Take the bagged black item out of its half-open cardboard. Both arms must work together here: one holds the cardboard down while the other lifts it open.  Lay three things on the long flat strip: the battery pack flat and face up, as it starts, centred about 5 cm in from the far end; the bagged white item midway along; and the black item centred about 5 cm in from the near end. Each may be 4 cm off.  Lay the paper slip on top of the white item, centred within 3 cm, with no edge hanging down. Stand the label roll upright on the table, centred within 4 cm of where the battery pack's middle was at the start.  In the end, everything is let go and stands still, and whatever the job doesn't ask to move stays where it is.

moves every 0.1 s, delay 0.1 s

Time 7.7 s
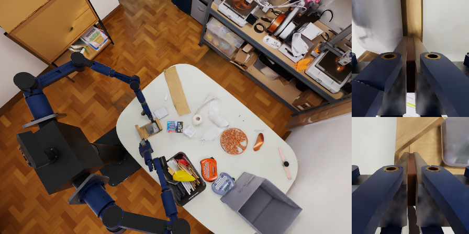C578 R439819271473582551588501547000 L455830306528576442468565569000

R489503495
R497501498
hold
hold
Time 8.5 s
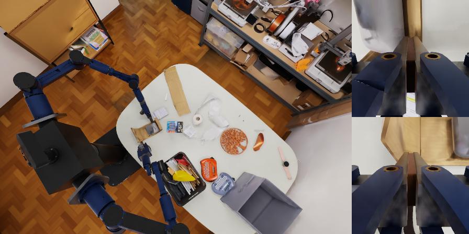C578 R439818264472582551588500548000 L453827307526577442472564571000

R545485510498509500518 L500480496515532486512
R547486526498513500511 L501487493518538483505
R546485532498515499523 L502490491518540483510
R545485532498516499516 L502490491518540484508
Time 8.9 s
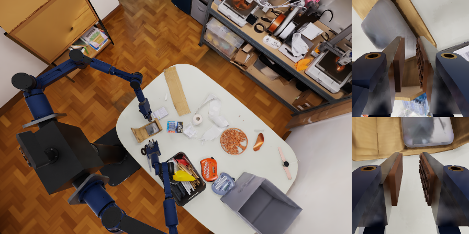C578 R458812270481583552594502533020 L452820306516585450526546585012

R545485533498516499524 L502491492518541485511
R545485533498517499516 L501492492519541485507
R544485532498515498524 L502492492519540485510
R543485531498513498515 L501491492519541486507
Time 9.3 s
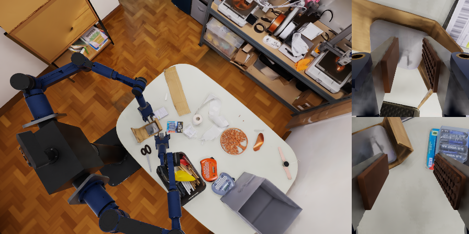C578 R478806283495586551600502507047 L452816304512594467580511559024

R535495528499509499519 L501491493520541487510
R528505525500505500512 L502492493521540488507
R515515515500502500514 L502492492522540489510
R504522508500500500509 L501491491523540490507
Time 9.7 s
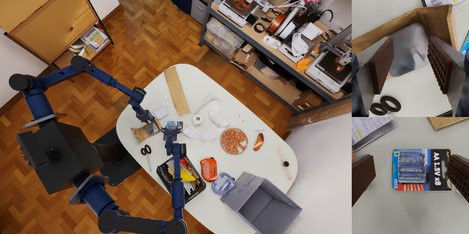C578 R493805294502586550600500495068 L453813301516598489599483500034

R499515502499500500506 L501490491524540490511
R499505499 L502490491525539491508
L502490490526538492513
L502489488527538492510
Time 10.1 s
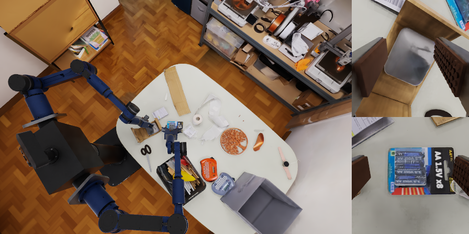C578 R493810295502587550600500495074 L454809298531594511576483438046

L501497487521528494518
L501506486515518497514
L500513491507509499518
L499517496501502500511
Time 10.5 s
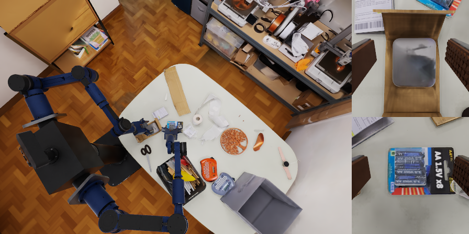C578 R493810295502587550600500495074 L454809293544587523546500411066

L500510500500500500507
L499503500
hold
hold
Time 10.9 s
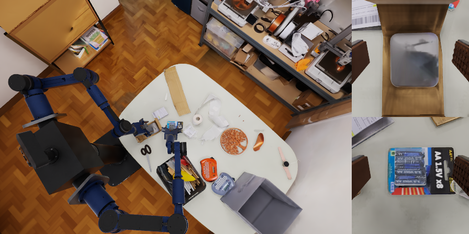C578 R493810295502587550600500495074 L454813293544587523546500411074

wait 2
R500509502 L501509499
R500518504 L502518498500499500500
R499528504500499501500 L502528498
R499534505 L502533497500498500500
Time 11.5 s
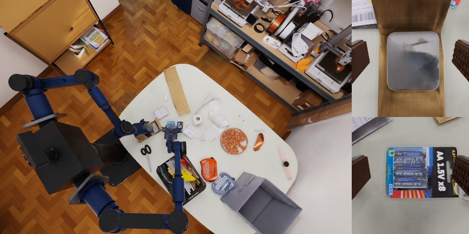C578 R493815296502587550600500495074 L455817293545586524546500411074

R499532504 L500531498
R498527504 L499527498
R499521503 L499521499
R499517503 L499517499
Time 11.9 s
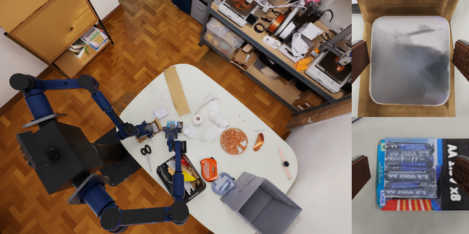C578 R493827298502587550600501496074 L456829293545586524548500412074

R499509501500499500469 L499509499500500500476
R499503500500499500469 L499503500500500500476
R500500500500500500477 L500499500500500500482
R499500500500500500494 L500500500500500500484
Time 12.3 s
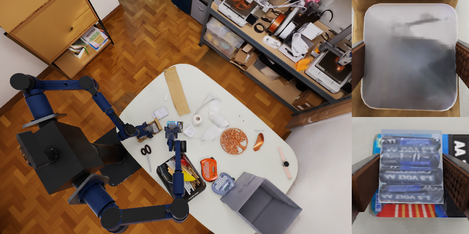C578 R493830299501586550600500497051 L455832292545586524548500412066

R500500500500501500494 L499499500500500500484
R500500500500501500493 L500500500500500500484
hold
hold
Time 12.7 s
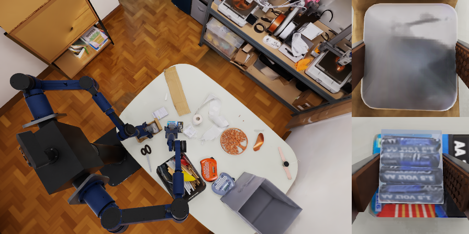C578 R493830299502586550600500496051 L455832292545586524548500412066

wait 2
R500487501 L497489499
R501475501 L494478498
R509471517 L488473510
R516473532 L481472522
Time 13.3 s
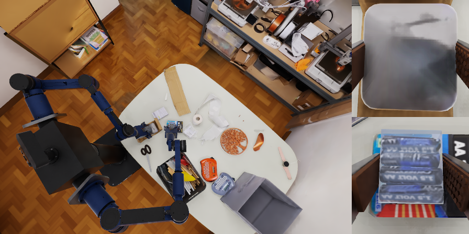C578 R494824300502587550600500496051 L453826292544586524547500412066

R521484549 L478480540501499499490
R526493560501499500490 L475489552
R522497559 L484494561501498498490
R520499554500499500504 L495495567501498498490
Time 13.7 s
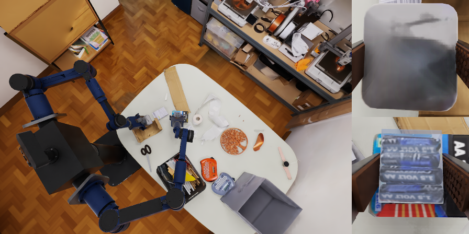C578 R504818320502586550600500497051 L444819309546585525548500412066

R512512536 L512498566501498498490
R505524522500500500490 L524500564501498498490
R501526509 L529500563501498499490
R498522502500500501504 L530500563501497499490
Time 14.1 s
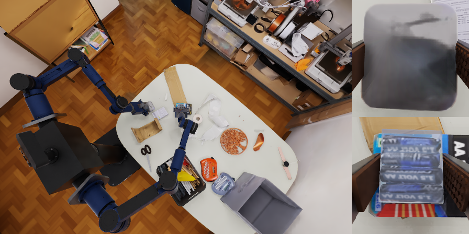C578 R510822333502586550600499498051 L448818332547584527549500413066

R499513499500500501526 L531500562501497498490
R499504499500500500526 L531500561501498498490
R500500500500500500520 L531500561501498498490
R500500500500500500505 L530501561501497499490
